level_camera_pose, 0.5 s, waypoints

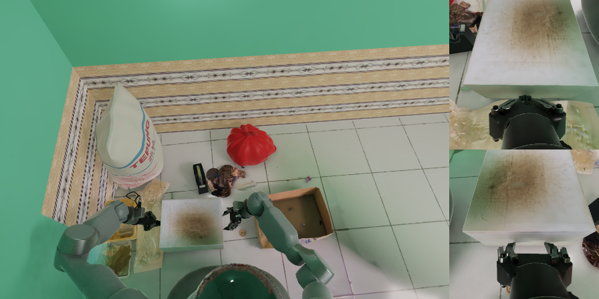R 0 1459 357, -51 86 -7, -6 4 100, 68. L -313 1461 344, 49 87 3, 9 -2 -100, 0. Camera 1528, 0 88 47, 100 0 0
R500865339449586493494504600068 L422865336549587503509498400000

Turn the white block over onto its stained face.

R499849336428567481498525597068 L435850338554583487500484401000
